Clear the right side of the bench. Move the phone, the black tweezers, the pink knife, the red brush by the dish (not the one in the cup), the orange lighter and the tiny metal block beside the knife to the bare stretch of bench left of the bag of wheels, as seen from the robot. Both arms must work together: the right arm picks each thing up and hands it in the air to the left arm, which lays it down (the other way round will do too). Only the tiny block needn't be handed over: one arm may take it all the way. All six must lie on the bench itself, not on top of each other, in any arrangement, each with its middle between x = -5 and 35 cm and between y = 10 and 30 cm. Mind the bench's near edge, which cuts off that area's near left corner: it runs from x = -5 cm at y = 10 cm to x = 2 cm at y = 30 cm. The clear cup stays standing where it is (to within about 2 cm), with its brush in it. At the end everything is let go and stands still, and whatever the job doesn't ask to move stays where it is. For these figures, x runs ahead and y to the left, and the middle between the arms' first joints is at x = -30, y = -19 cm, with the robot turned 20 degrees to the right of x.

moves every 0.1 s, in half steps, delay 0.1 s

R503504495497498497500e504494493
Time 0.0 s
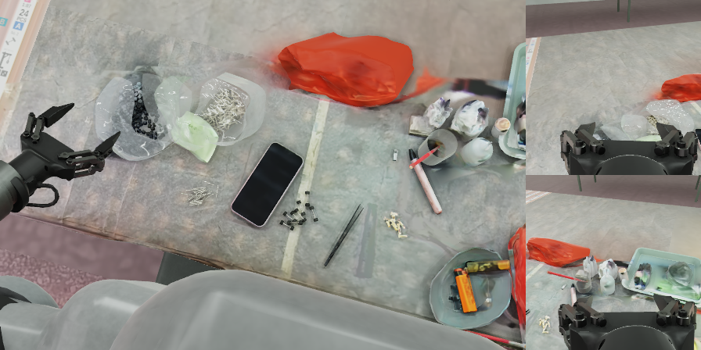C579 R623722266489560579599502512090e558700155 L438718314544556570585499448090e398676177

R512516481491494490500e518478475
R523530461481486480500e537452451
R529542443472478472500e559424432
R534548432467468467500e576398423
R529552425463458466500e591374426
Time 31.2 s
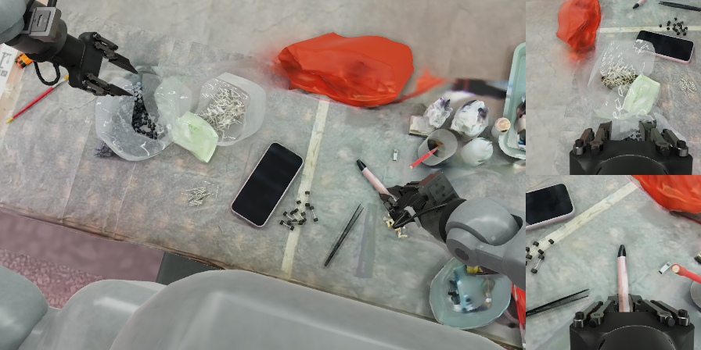C579 R563778295474592530579502562014e630637235 L445739338551586497482508402042e365648269

R500502500500500500486
R500502500500500500486
R502502500498500500486
hold
R502494500 L508498498500502500500
R502486500 L515496494500506500500
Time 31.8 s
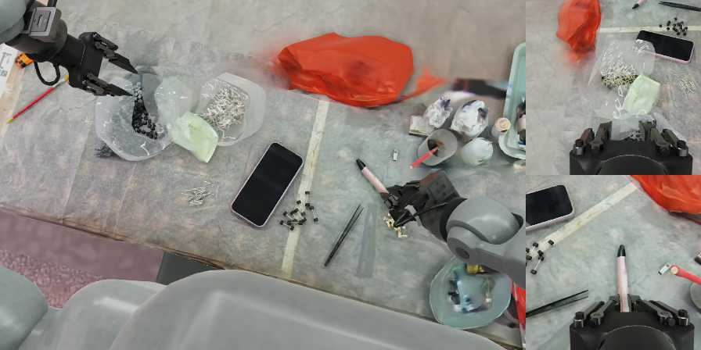C579 R563777295474592530579502562014e630636234 L445739338551586497482508402042e365649270

R494468493 L534490487500512502500
R489452488 L547486482501516504500
R471442468505500503490 L565480478500522502500
R457436451507498504490 L570480474499524502500
R430440443506496507490 L574478473501524504500
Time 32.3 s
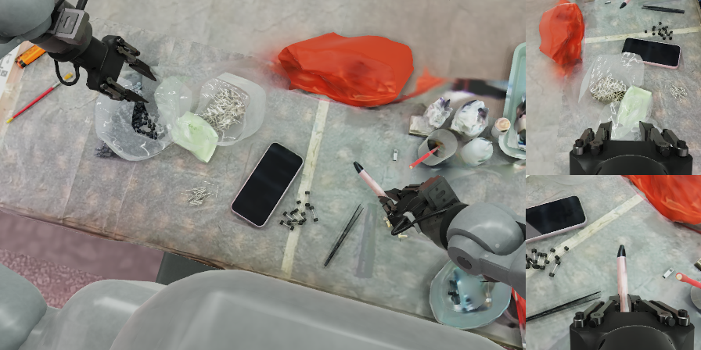C579 R558767288473591531578501563014e632634229 L457736333547588489466506406042e369653275

R413442458508496506490 L574478473501524504500
R399444492506494509490 L573478471501526504500
R389446519506494509490 L574478473501526504500
R384446556508492508490 L574478473501524504500
R375448562508490508490 L572478474501524504500
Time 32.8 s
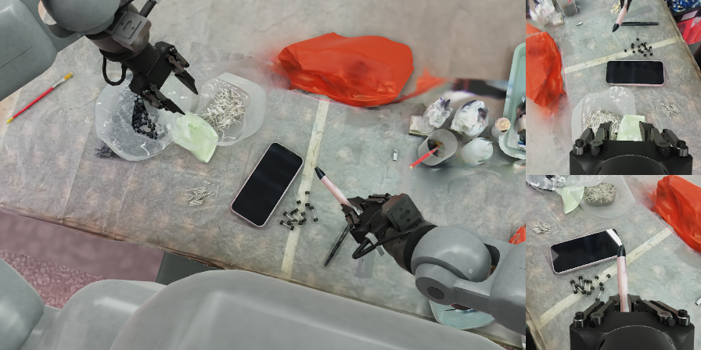C579 R535754288467587535576503565014e629634234 L475732326539590480446504416042e379660286

R376446574510490508490 L569478472501526504500
R374446573508490508490 L569478472501524504500
R389452567508492506490 L560482477500520502500e547482554
R401456558508492506490 L549486482500518502500e539470550
R429470538505494505490 L527490493501512504500
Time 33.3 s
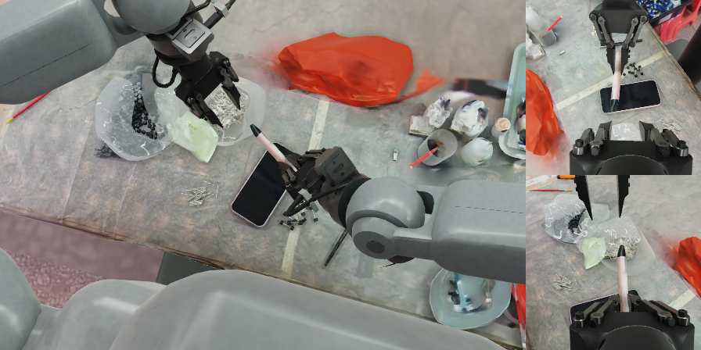C579 R508742305460583539572502569014e619637257 L491727320532591473431503428042e390662298

R453480526504496501490 L517494496499506502500
R478492512 L506498500
R490496502 Le500482508
Le498482507
L499498504
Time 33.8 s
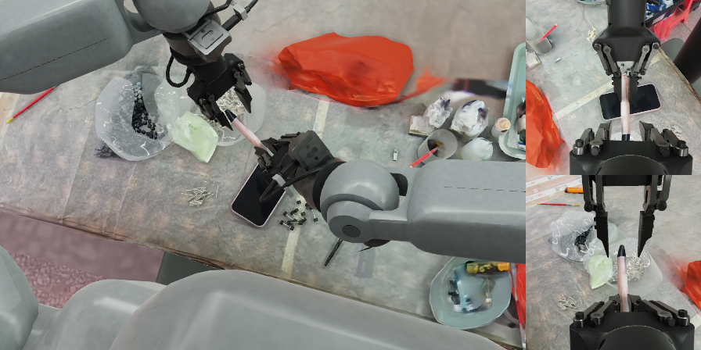C579 R502739309459582540571501570014e615637263 L493727319530591472429501430042e393659302

hold
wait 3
L501506498
L505512495
L508526492
L512538489e504488509
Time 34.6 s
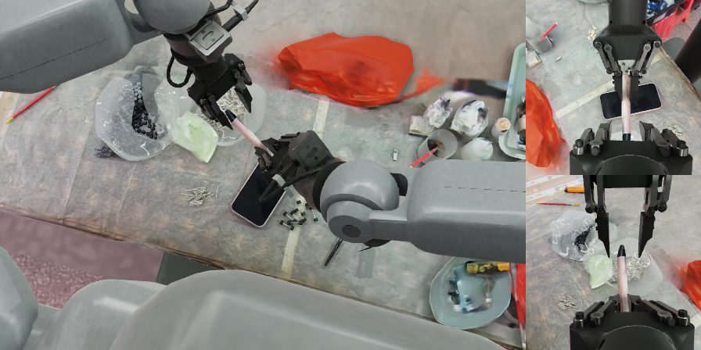C579 R502739309459582540571501570014e615637263 L494729319530591472429502430042e394658302

L511542485e505486511
L507540488
L506530490
L502520493
L501510498500500500460
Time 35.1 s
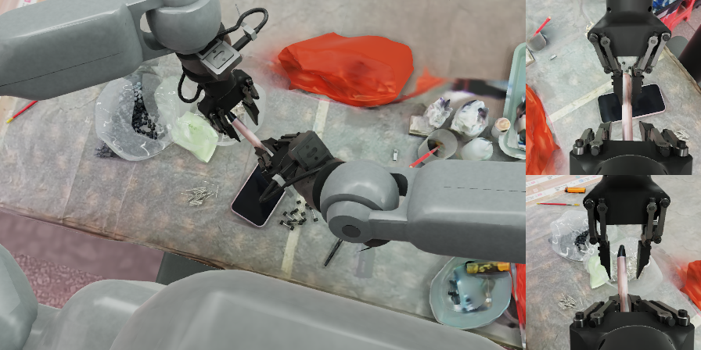C579 R502739309459582540571501570014e615637263 L496737316530591472429502430042e395658303

L501506498500500500460e502482508
L502504500500500500470e500482508
L499500502502502500486
L500500502502500500486
L500500502502500500486
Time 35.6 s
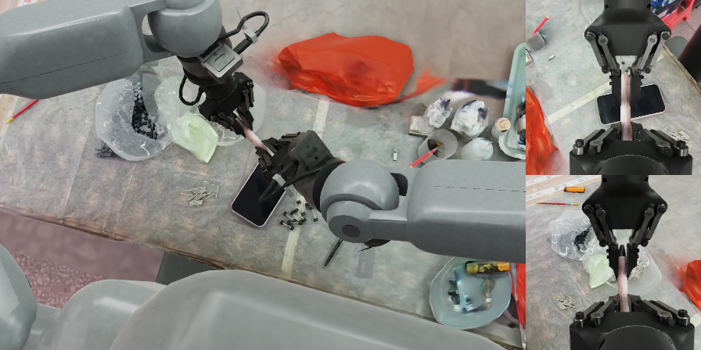C579 R503739309459582540571501570014e615637263 L496738315530591471429502430014e395656304

hold
R500500500500500502519
R500498500500500502519
R505492495498500500516 L500500502
R511486493500502498505 L498500499
R519480487500506500500 L477502506500492498490e479484489
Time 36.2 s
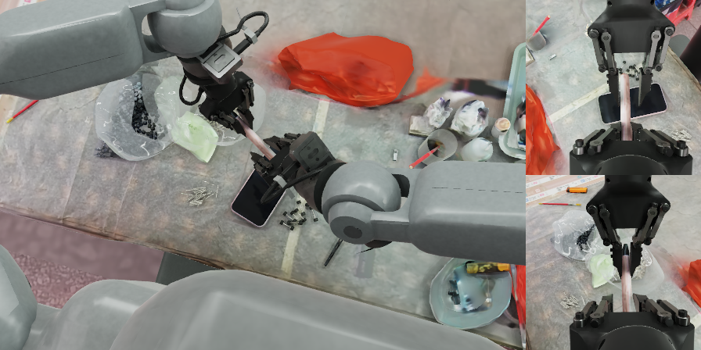C579 R503738307459582539571502570032e616637262 L496738316530591472429502430014e392655302

R526482479498510500500 L458504513500484498490e459480475
R533496475494520500500 L424508525500470498490
R534508471491528498500 L404508530499460494490
R530522464489532499493 L382512538499454494490
R529530460487534499493 L378512539498452492490
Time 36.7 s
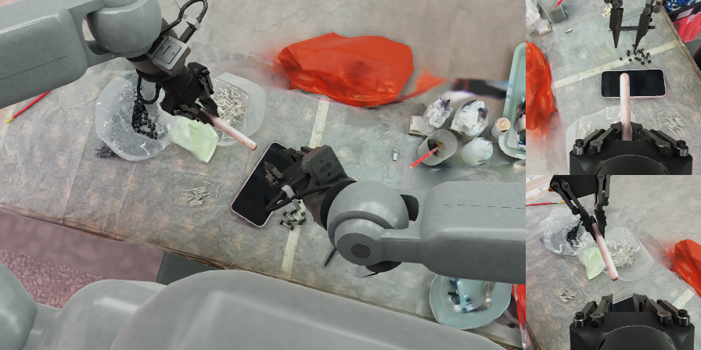C579 R510738301467585542584505555031e618639258 L476740323541590483452505412014e378650289

R529534458487534499494 L376512539498450492490
R527532458487534499500 L372514542499450494490e442468407
R526534456485534500500 L371514545499450494490e454466417
R527534458487534499500 L371514545498450492490
R527534460487534499500 L367514546500448494490
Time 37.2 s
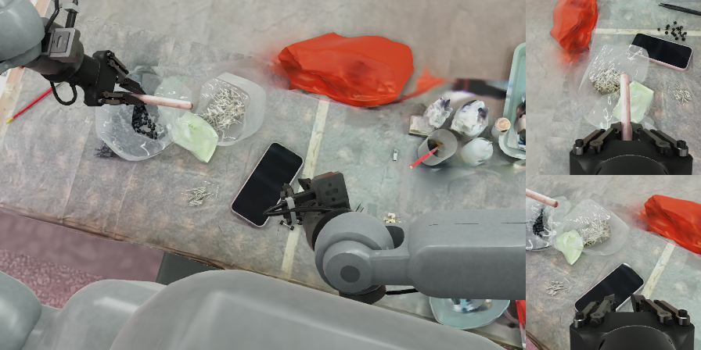C579 R519746292482589541597508524025e617648258 L444742333552586503495506400014e363641268

R526534456485534500500 L365516544499448494490
R527532460487534499500 L370526539499450494490
R527532460487534499500 L370536541499450494490
R529534460487534499500 L379554534497450495490
R530534462487534499500e491516504 L383568535497450495490
